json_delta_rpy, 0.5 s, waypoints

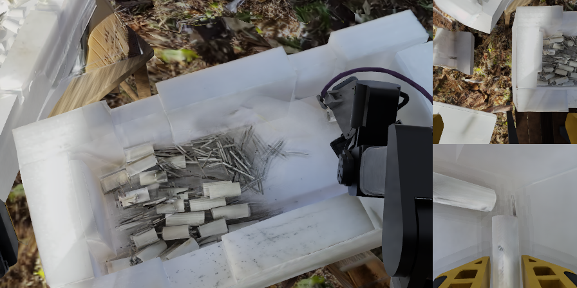R 374 -363 34, 46 -47 -75, 1 -85 53, 20. L 279 193 377, 47 -1 -88, 0 -100 2, 93. Camera 67 8 887, 40 -14 -91, -33 -94 0

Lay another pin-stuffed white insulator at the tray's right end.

{"right": {"position": {"x": 18.4, "y": -8.2, "z": 17.0}, "rotation": {"roll": -2.3, "pitch": -5.1, "yaw": 0.1}, "grip": 0.11}, "left": {"position": {"x": 0.0, "y": -0.1, "z": 0.2}, "rotation": {"roll": 0.0, "pitch": -0.1, "yaw": 0.0}}}
